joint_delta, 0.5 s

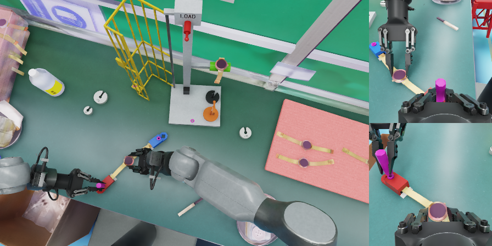R joints 6 52 -82 98 44 -10 -25, 325 88 19, -12 69 -71, 98 18 1, 37. L joints 8 -6 76 -122 -30 3 19, 215 140 58, 11 -70 -70, -99 -17 1, 17. Camera 295 -137 997, 23 7 -97, 28 -96 0

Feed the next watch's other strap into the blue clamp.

R501501500498498499501463 L499501499502499496498483
